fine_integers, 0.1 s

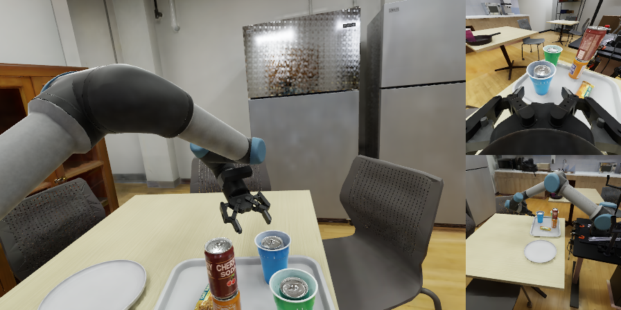R 646 -159 124, -64 -56 -53, -65 76 0, 85. Camera -19 -339 503, 92 31 -24, 29 -95 -10
64561,-15946,12447,7511,-20207,4197,8479

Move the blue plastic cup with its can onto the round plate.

65592,-16423,10949,7228,-19964,4200,8492
